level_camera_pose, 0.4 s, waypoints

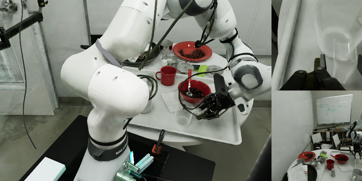R 277 744 779, -70 70 11, 17 1 99, 44. Camera 812, 0 62 79, 100 0 0
R569686445430570511517501599044

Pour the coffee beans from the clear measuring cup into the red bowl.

R569685445429570511517502599043
